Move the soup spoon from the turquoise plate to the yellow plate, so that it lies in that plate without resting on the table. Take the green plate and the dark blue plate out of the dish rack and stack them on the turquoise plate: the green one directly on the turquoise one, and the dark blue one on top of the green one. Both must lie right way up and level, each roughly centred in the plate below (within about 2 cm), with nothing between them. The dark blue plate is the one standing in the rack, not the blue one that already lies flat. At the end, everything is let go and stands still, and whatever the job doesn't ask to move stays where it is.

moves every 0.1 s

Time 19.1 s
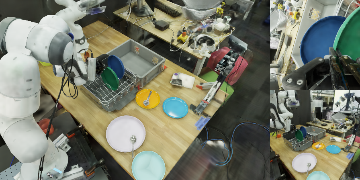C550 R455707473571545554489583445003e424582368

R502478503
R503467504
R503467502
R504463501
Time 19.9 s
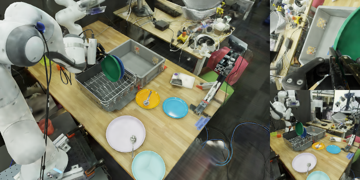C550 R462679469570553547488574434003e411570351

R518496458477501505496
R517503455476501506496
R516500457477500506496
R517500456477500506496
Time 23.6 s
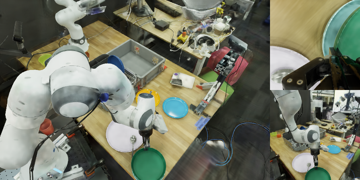C550 R516748346504593463510463408003e457591335

R502516501
R503509501
R502510500
R502508500
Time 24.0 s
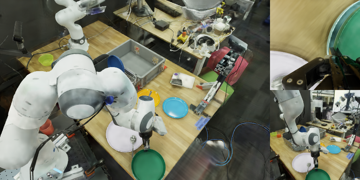C550 R516752346504593463510463408003e460594336

R502503500
R501499501501500499523
R500500501501500500523
R500500500500500500522
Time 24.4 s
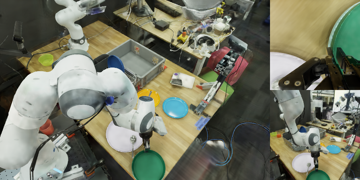C550 R517752346504593464510464407019e460594336

R500501499500500500512
hold
hold
hold
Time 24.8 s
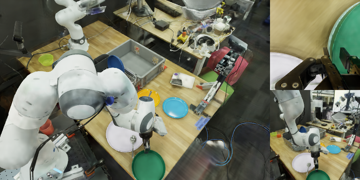C550 R517753346504593464510464407026e460594336

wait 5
R500487506
R499473511
R494460521501501498500
R489458527503502497500
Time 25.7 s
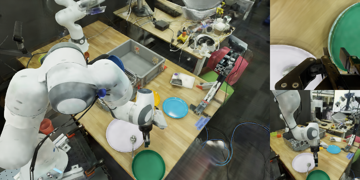C550 R516741353506594466508465407026e453587337

R481463538506503493500
R478466545507505490500
R474468550508505488500
R476468550508505488500
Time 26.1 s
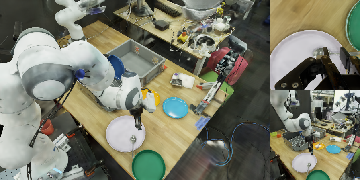C550 R507727373519595476497476403026e439577339

R477467549508505487500
R477468548508505487500
R477468549508505487500
R477468549508505488500
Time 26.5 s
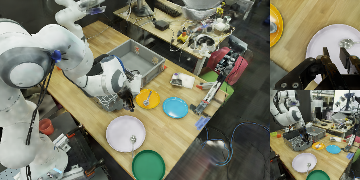C550 R497713395535593487486491401026e424571341

R478469549509506488500
R477469549509506487500
R477473550509505488500
R477475553511505489500
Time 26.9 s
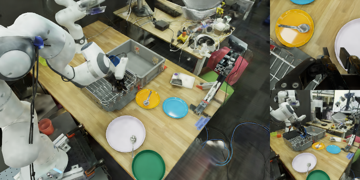C550 R486701418549587497478510403026e414568343

R478481555513505490500
R478484555514505490500
R477490557516504491500
R477492559518504492500
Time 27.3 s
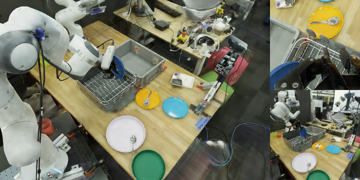C550 R475694442560579513474535410026e414570347

R478497559519503493507
R477500560520502494507
R477502560521502494508
R478503560522502495500
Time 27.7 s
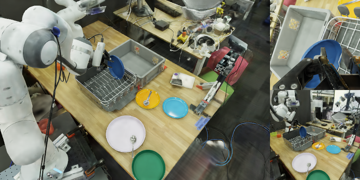C550 R464694467566567534474562426035e420575357

R478502558521502495500
R479502555519501495500
R485500541514501496500
R490500529511501497500
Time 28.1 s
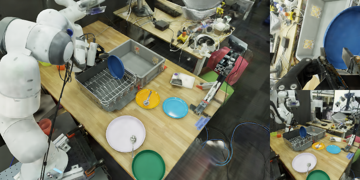C550 R455696487570554547477579444036e425583368

R498498513505501498500
R501498504
R502497500
R502497500
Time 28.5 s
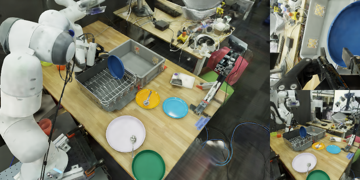C550 R455696489571552548477581446036e425584370

hold
hold
hold
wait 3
R508505505
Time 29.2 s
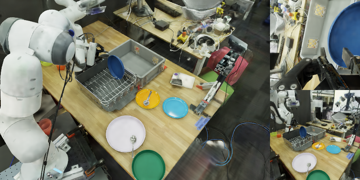C550 R455695489571551548478581446036e426585370

R516511511500500501500
R522516516
R522517517
R516512514500499500496
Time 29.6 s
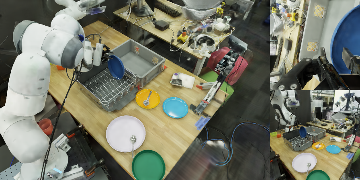C550 R464701495571552548477581446036e431590374

R511510511
R509508509
R510508509
R505505506500499500486
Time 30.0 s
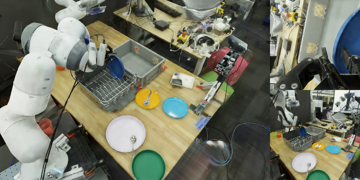C550 R468704498570553548477581446030e434594376

R501502503500499500486
R499500501500499500488
hold
hold
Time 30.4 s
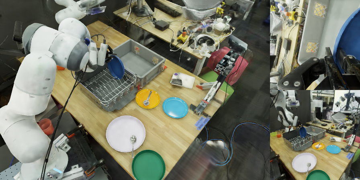C550 R468704498570553548477581445017e434595377

hold
hold
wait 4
R500500500500500500482
R500499500500500500482
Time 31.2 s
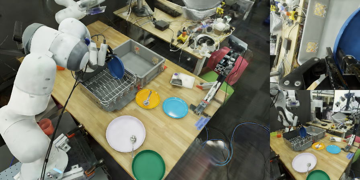C550 R468705498570553549477581445009e434595377

R500499500500500500485
hold
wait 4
R502489501
R504478503
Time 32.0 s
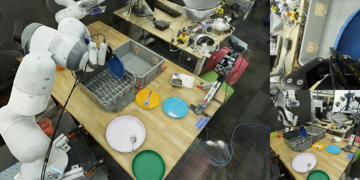C550 R468702499570552549477581446003e434594376

R505468504
R505469504
R506464504
R508457504
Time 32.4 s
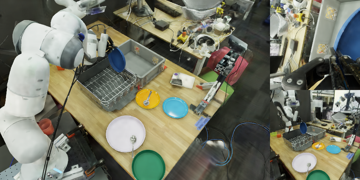C550 R471686501570552549478581446003e431588371

R512463485491499502496
R515475465484498504496
R517492445479498506496
R516499438477497506496
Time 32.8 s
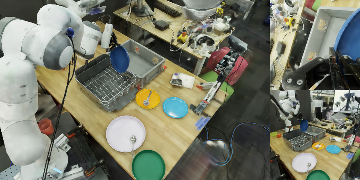C550 R478677485566565537476565428003e427579360

R514506434476497506496
R514503437476497506496
R514505436477497507496
R514508437478497507496
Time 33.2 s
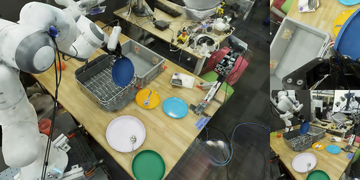C550 R486678458559579514476534409003e420572349

R514512438480496507496
R514516439481496508496
R514520440484496508496
R515522441486496508496
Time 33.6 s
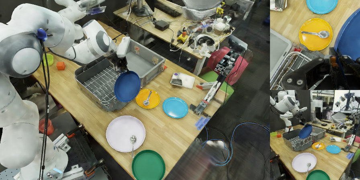C550 R493685432550586495479506402003e416569344

R513527443488496509496
R513530446490496510496
R514533448492496510496
R514536449494496510496
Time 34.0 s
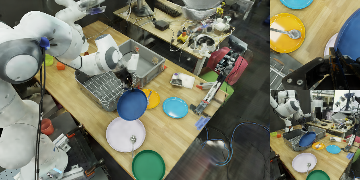C550 R499698408539591484485489402003e420570341

R513538450495496510496
R513537450494496510496
R514537450494496510496
R515537451494496510496
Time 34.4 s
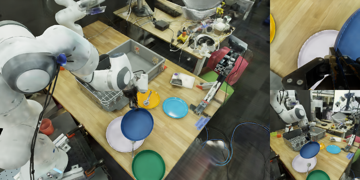C550 R505714386526594477492479403003e431573338

R515537451495496510496
R514537451495496510496
R515536451494496510496
R515536450494496510496
